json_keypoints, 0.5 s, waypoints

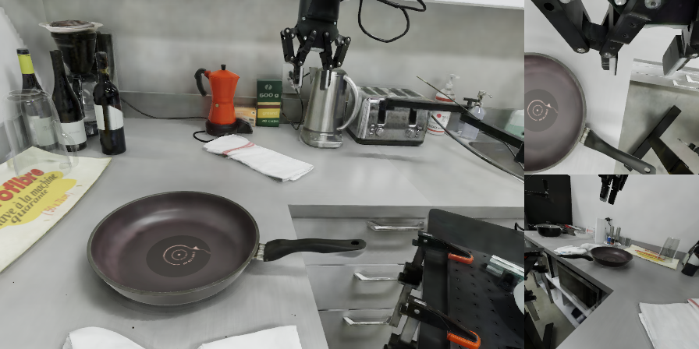R 472 -123 327, -11 25 -96, -76 -64 -8, 48. Camera 276 523 466, 36 -82 -46, -90 -43 7
{"arm": {"points": [484.8, -152.6, 441.9, 497.6, -100.6, 329.3, 445.7, -144.4, 323.8]}}

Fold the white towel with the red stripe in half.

{"arm": {"points": [522.1, -282.2, 312.6, 554.3, -264.7, 193.3, 486.0, -271.5, 193.6]}}
